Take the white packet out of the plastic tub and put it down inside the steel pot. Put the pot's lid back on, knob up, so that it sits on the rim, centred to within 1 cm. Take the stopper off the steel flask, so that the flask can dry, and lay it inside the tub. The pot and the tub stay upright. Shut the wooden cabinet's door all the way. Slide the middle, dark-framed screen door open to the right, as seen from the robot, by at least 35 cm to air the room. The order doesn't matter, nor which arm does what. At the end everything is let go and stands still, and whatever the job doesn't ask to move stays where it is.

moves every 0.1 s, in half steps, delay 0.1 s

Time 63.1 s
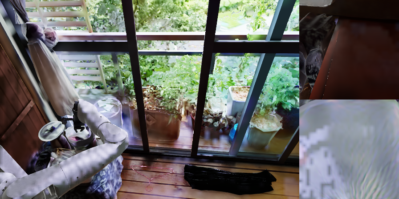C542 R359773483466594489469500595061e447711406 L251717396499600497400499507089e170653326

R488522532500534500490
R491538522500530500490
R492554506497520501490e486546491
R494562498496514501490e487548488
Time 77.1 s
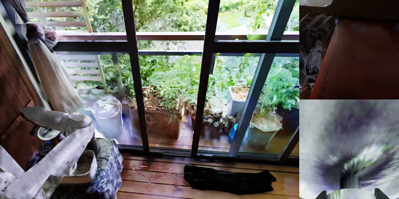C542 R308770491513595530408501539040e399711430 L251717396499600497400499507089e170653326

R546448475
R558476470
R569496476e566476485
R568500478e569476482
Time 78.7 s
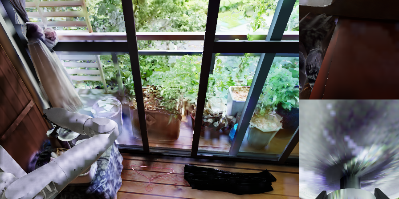C542 R347768486513594531408500538040e435707417 L251717396499600497400499507089e170653326

R549550530
R536530520
R523534514e503538484
R515540513e499546485
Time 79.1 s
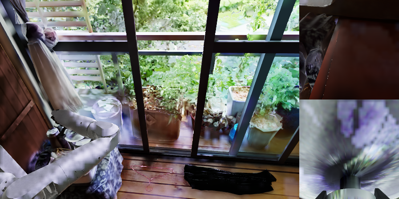C542 R354776490513594531408500538040e437712414 L251717396499600497400499507089e170653326

R513554506
R506554494
R500534500
R499518508e494528492
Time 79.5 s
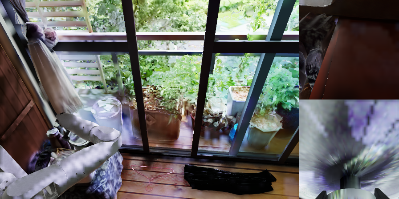C542 R358786491513594530408501539040e437718411 L251717396499600497400499507089e170653326

R497508510e494526494
R497514501
R499520496
R498516499
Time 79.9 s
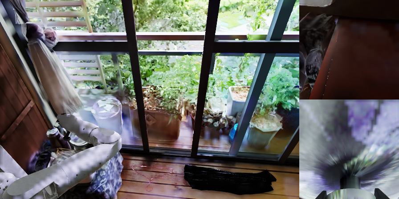C542 R358788492513594531408500539040e436721410 L251717396499600497400499507089e170653326

R499512504
R498510506
R498504506e495516496
Re495514496
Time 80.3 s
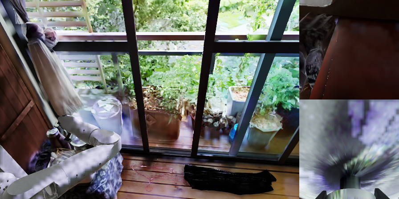C542 R358792492513594531408500539040e436723410 L251717396499600497400499507089e170653326

hold
hold
hold
R499496504
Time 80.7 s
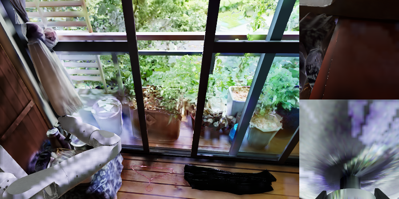C542 R357792492513594531408500539040e435725409 L251717396499600497400499507089e170653326

R499496502
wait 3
R499506502
R499512504
R499516502
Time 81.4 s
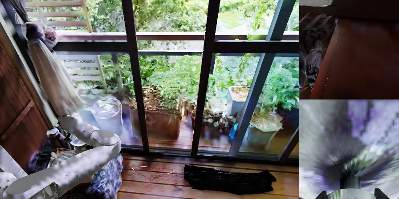C542 R358792492513594531408500539040e435725409 L251717396499600497400499507089e170653326

R498518499
R497520497
R497520497
R497514495
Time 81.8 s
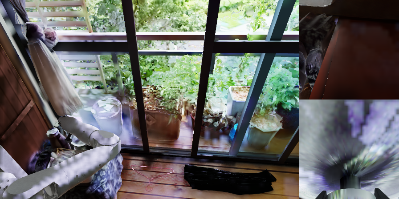C542 R358794493513594531408500539040e434726409 L251717396499600497400499507089e170653326

R497506497
R499504496
R499504497
R499504497
R499504496
R499504497
hold
R501502498500500500523
R498502499500500500523
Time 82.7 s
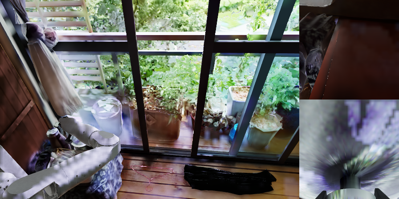C542 R358796493513594531408500539040e434726409 L251717396499600497400499507089e170653326

R500500500500500500521
hold
hold
hold
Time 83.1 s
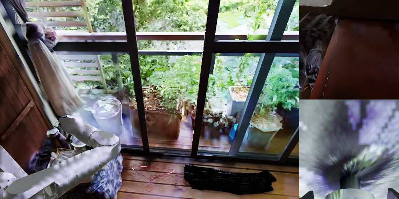C542 R357796493513594531408500539062e434726409 L251717396499600497400499507089e170653326

hold
R496478492
R493454483
R490440480
R489434488
R469434478502502501512
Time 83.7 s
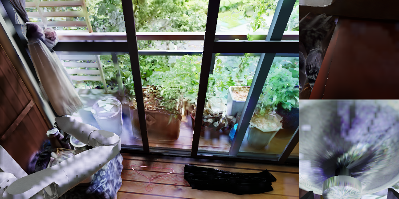C542 R354788489512594531407500537062e435724410 L251717396499600497400499507089e170653326

R444436465500500500512
R417438459500498500520
R399438462501496503515
R402452477501496503511
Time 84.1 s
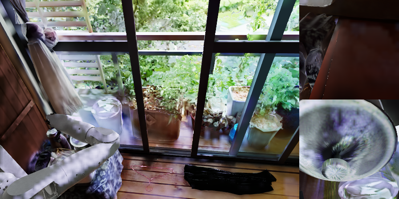C542 R345776482514594531408501539082e432721413 L251717396499600497400499507089e170653326

R416466492e446470544
R427476500e446462544
R428478509
R423482518
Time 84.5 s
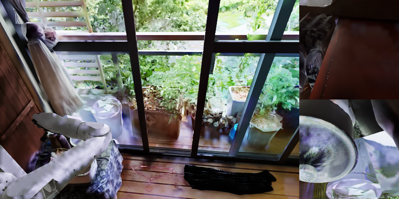C542 R331772479513595530408501538089e423717420 L251717396499600497400499507089e170653326

R427492512
R450496505e459478523
R460500506497498501500e469474519
R466498514499496502500
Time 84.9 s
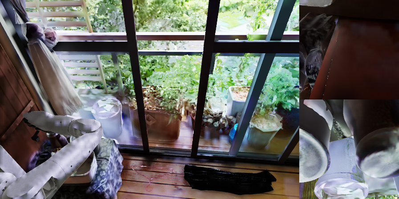C542 R315770481512595530407500537089e410715426 L251717396499600497400499507089e170653326

R472496523502496501500
R474500510
R477502507498498499500
R478502503
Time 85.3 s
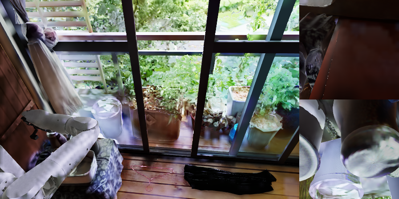C542 R312770484512595530407500536089e406713428 L251717396499600497400499507089e170653326

R480502502497498501500
R484502503e487490506
R484502505497498501500e487488506
R486498506
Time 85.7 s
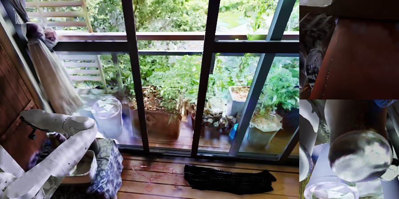C542 R308771485511595529406500535089e403713429 L251717396499600497400499507089e170653326

R490496505
R496498501
hold
hold
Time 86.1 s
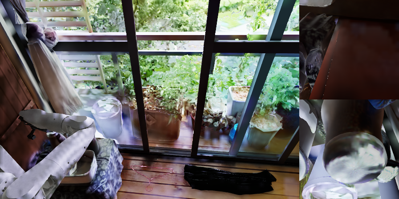C542 R307771485511595528406500535089e401712430 L251717396499600497400499507089e170653326

hold
R498512506
R498524512
R499520508
R499522504
R497524503
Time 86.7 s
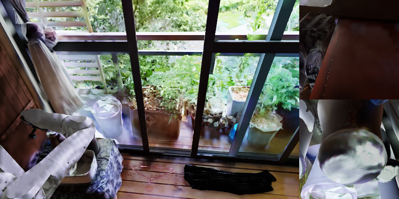C542 R307773487510595529406500535089e400713430 L251717396499600497400499507089e170653326

R498524506
R499516502
R499514502e497520495
R499514504e496522492
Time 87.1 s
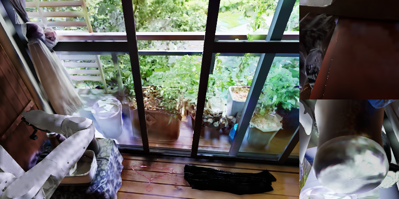C542 R306777489510595529406500535089e399715429 L251717396499600497400499507089e170653326

R497520501
R499520502
R499516502
R500510500
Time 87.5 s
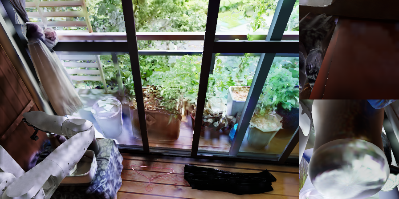C542 R306779489510595529406500535089e399717428 L251717396499600497400499507089e170653326

R501506498
hold
hold
R501512503
R503520505
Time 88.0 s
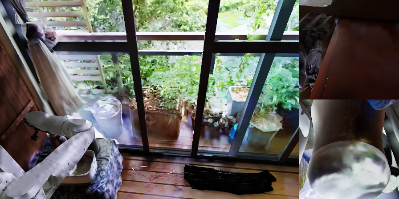C542 R306780490510595529406500535089e398718428 L251717396499600497400499507089e170653326

R501516503
R502514501
R499512502e498520493
R501514504e497524491
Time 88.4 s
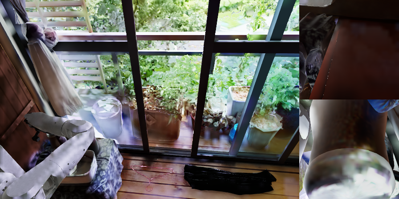C542 R307783490510595529406500534089e398720428 L251717396499600497400499507089e170653326

R502520501
R502518501
R503514503
R499508502
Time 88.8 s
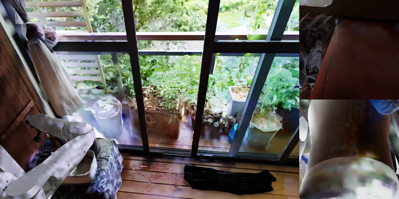C542 R307786491510595529406500535089e398723427 L251717396499600497400499507089e170653326

R500504500
hold
R500500500500498500491
R500500500500498500491
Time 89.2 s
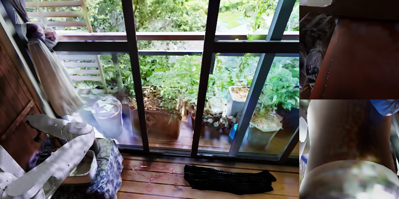C542 R307787491510595528406500534087e397723426 L251717396499600497400499507089e170653326

R500500500500500500482e499508496
R500500500500500500482e499508496
R499502497500500500482
R500500500500500500491
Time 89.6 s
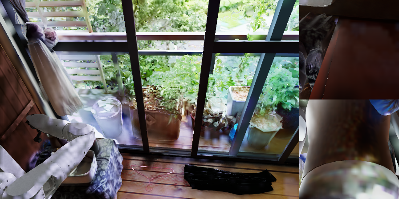C542 R307787491510595529406499534082e397724426 L251717396499600497400499507089e170653326

R500500500500500500491
R502500501500500500491
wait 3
R497492501
R497484503
R498478506
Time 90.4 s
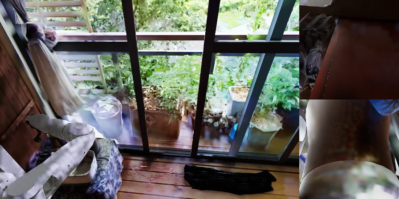C542 R307787491510595529406500534082e397724426 L251717396499600497400499507089e170653326

R497470510
R496464511
R494460513
R491456514
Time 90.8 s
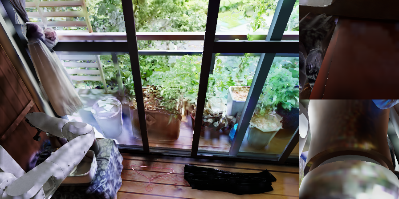C542 R307783492510595528406500534082e397722427 L251717396499600497400499507089e170653326

R491454514
R498440508
R503428503
R526446485
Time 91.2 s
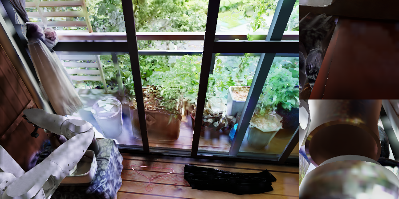C542 R306775493510596528406500534082e398719428 L251717396499600497400499507089e170653326

R548472469e564466497
R571490462e579468489
R552496481
R545490485
